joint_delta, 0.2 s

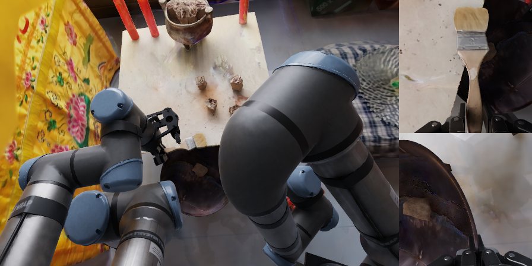R joints -27 -144 -152 57 106 65, 227 15 -99, -2 56 -83, 3 -83 -56, 6. L joints -63 -48 -155 -66 85 78, 231 248 69, 5 -7 -100, -78 -63 0, 25. Camera 65 -1 740, 35 21 -91, 30 -95 -10

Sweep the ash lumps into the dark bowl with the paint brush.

R440513487473531446495 L492374613508496530475
